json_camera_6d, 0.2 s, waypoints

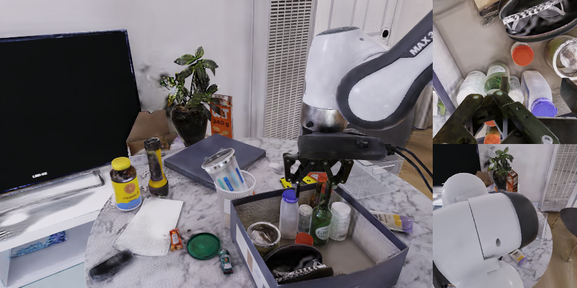R 215 111 655, 3 89 45, -99 -2 10, 62. Camera 596, -3 -89 -45
{"arm": {"position": [0.215, 0.111, 0.655], "rotation": [-0.096, 0.455, -0.885, -0.995, -0.020, 0.098], "gripper": 0.062}}

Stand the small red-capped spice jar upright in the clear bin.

{"arm": {"position": [0.208, 0.159, 0.682], "rotation": [-0.098, 0.451, -0.887, -0.995, -0.019, 0.100], "gripper": 0.063}}
